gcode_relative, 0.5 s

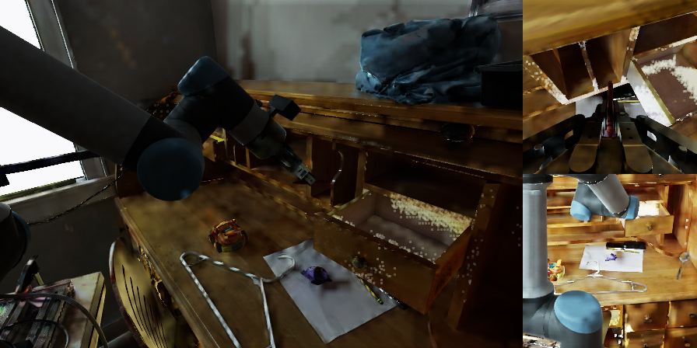R 632 65 268, 67 -4 -74, -7 -100 0, 7. Camera 378 -407 504, 29 87 -39, 94 -34 -6

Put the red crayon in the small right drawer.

G91 G1 X32.8 Y-117.6 Z5.9 A0.0 B0.5 C-1.4 S0.0
